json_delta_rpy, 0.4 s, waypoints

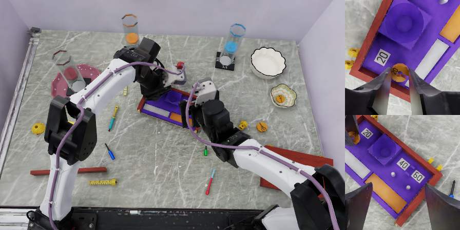R 369 -88 101, 82 33 -46, 37 -93 1, 75. L 434 37 56, 8 -48 -87, -98 -19 1, 26. Camera 11 12 851, 40 -4 -92, 1 -100 5

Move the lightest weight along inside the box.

{"right": {"position": {"x": -0.4, "y": -0.3, "z": -0.6}, "rotation": {"roll": -0.1, "pitch": 0.2, "yaw": 0.0}}, "left": {"position": {"x": 1.4, "y": 3.5, "z": -5.9}, "rotation": {"roll": 0.3, "pitch": 0.2, "yaw": 0.5}, "grip": 0.13}}
